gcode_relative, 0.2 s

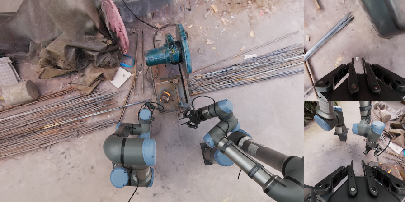R 262 -119 322, -12 70 -70, 98 17 0, 29. L 357 106 27, 3 -1 -100, -57 -82 -1, 27. Camera 252 84 1467, 15 -3 -99, -18 -98 0

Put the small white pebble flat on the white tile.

T2 G91 G1 X0.3 Y0.6 Z-2.7 A0.0 B0.0 C0.5 S26.5
